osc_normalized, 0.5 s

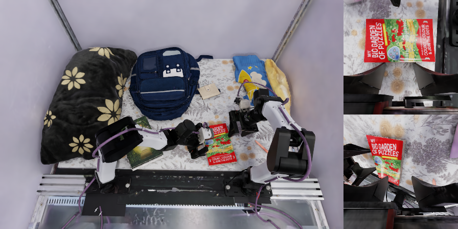R 228 -273 74, 11 39 -91, 23 -90 -36, 74. L 189 -122 19, 12 -83 -55, -99 -15 1, 85. Camera -186 4 946, 51 2 -86, 2 -100 -2

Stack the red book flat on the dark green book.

[0.001, -0.002, 0.003, 0.003, 0.003, -0.006, -0.74, 0.006, -0.085, -0.006, -0.054, -0.026, 0.053, -0.97]
